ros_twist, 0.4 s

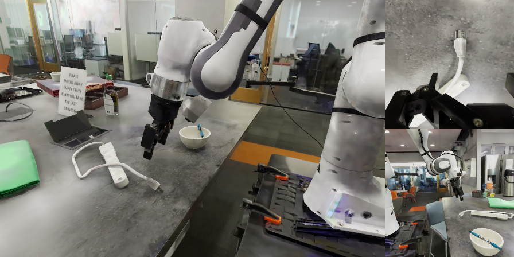R 470 141 145, 22 4 -97, -14 99 1, 88. Camera 145 624 461, 37 -84 -39, -91 -42 3

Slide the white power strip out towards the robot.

twist: {linear: {x: 0.001, y: -0.001, z: -0.003}, angular: {x: 0.00, y: 0.00, z: 0.00}}
gripper: {position: 0.088}
